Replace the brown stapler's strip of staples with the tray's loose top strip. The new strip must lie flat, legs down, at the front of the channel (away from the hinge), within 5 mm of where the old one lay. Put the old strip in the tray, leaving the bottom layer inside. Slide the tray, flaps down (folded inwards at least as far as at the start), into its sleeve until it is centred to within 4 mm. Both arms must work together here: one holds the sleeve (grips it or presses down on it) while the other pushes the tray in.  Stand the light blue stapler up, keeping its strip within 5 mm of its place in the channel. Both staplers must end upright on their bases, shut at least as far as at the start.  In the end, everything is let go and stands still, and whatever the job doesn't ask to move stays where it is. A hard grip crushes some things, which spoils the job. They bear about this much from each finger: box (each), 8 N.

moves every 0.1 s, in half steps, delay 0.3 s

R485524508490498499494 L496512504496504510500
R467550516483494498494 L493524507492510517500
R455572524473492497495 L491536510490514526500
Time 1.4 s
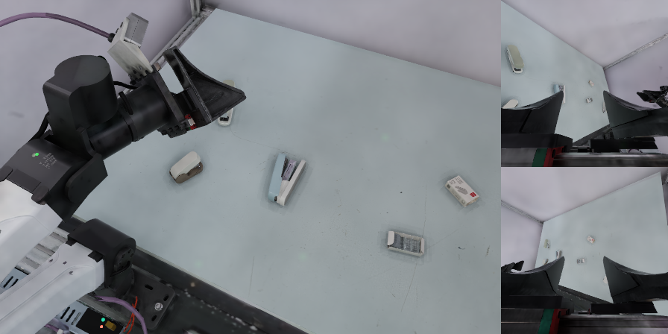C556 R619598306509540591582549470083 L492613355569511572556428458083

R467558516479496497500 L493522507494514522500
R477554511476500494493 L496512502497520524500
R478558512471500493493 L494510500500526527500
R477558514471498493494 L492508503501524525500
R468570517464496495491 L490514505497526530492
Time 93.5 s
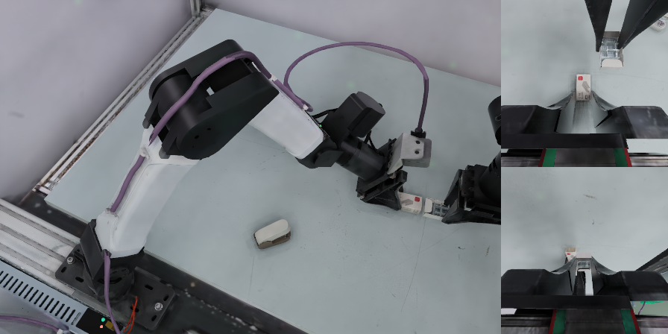C556 R589663335504600497469499405028 L574674349586545475473500404031

R544540508495516488500
R533540500497512489500
R526540501501508490500
R523544502500506492500
R521544495498506493500
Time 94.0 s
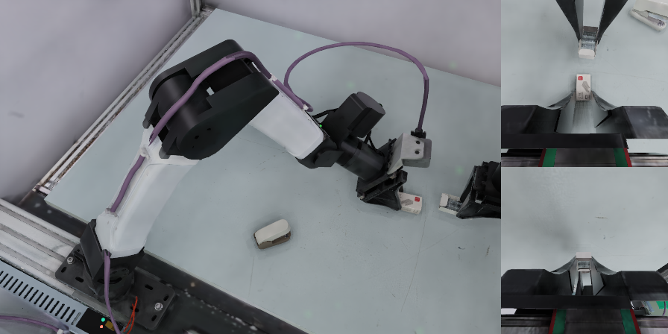C556 R598668339508599494459497409028 L574674349586545476473500404031

R515534495497506489500
R510524495495506488500
R506518497495504485500
R500516497495502485500
R496514499495502485500
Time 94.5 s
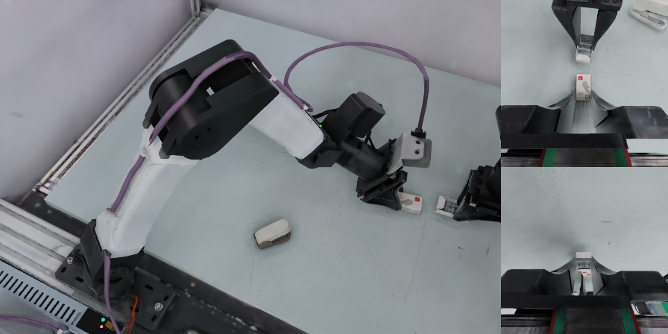C556 R598673341509599494456498410028 L574674349586545476473500404031

R496508502495502485500
R503506500496502486500
R510504498497502489500
R514502494498502490500
R514502494497502492500
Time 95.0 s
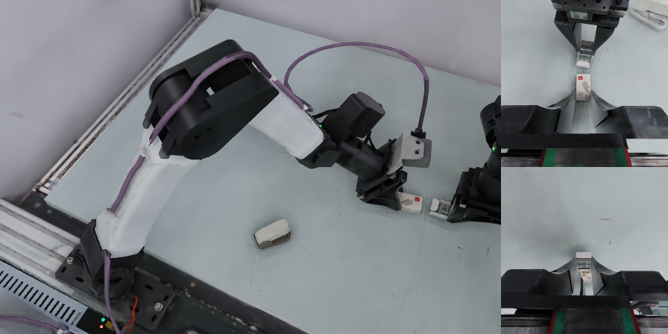C556 R596675341513599492456498410028 L573674349586545476473500404031

R514502494497502492500
R514502494497502492500
R511502494498502493500
R508502494
R506500497
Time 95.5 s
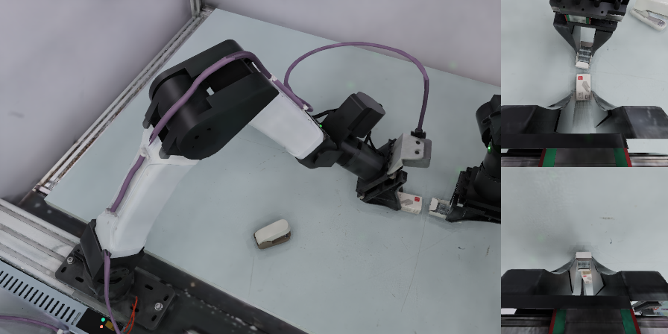C556 R596675341515598491455499411028 L573674349586545476473500404031

R503500497
hold
R497502497
R497502497
hold
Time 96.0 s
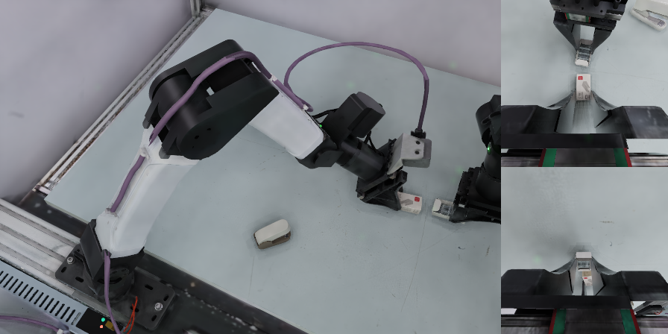C556 R598675341518598491454500411028 L573674349586545476473500404031

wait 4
R493502499
R487502502499498501500
R489500503
R483502507
R482502508
R485502508
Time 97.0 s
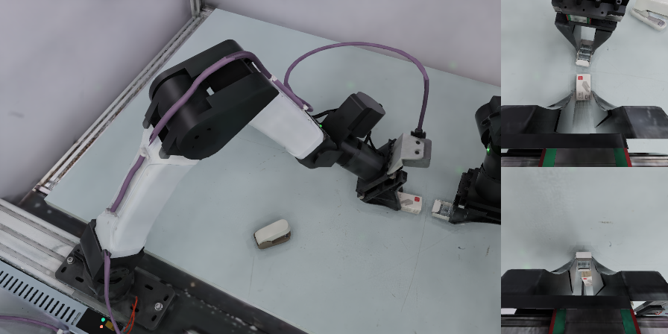C556 R597676341518598490454499411028 L573674349586545476473500404031

R483502509
R482500514
R485500514
R485500514
R486500512
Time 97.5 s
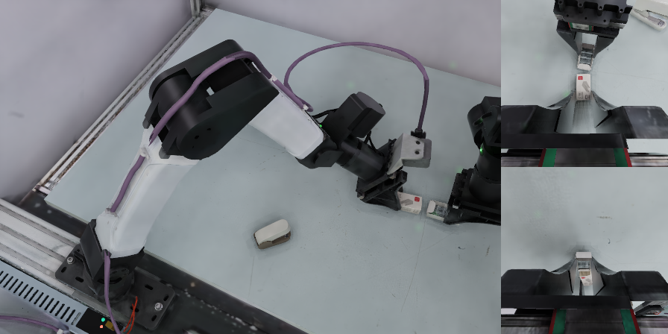C556 R595676340518598489455499411028 L573674349586545476473500404031

R486500512
R485498514
R488498513
R491498513
R492494509
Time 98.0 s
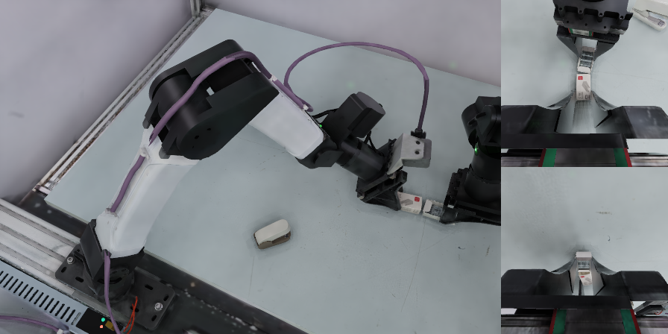C556 R594676341518598489455499411028 L573674349586545476473500404031

R493492505
R492492503501494501500
R492492500501490501500
R492492500501490501500
R493492502501490501500
R489492503503488506500
R486494506506488508500
R486498509509486514500
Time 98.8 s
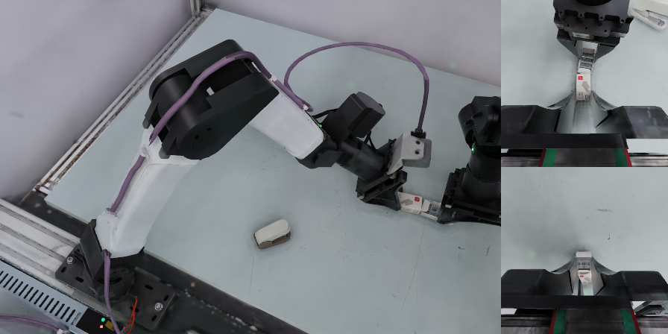C556 R593676341518598489455498411028 L573674349586545476473500404031

R485500511510486519500
R482500511511486523500
R478500512511486529500
R478500515511484529500
R475500518511482529500
